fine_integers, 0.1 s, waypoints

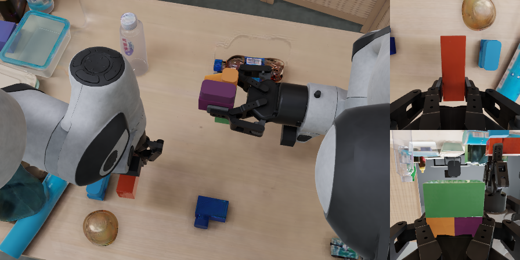R 479 -5 209, 0 100 0, -100 0 1, 59. L 371 142 101, 2 0 -100, -3 100 0, 30. Camera 76 -33 897, 42 7 -90, 17 -99 0
47924,-514,20850,-12020,12159,12137,5857,37089,14194,10123,-459,31238,-32,2957

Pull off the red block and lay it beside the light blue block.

47955,-499,20838,-11966,12156,12165,1950,36986,14178,5117,-90,31401,51,28
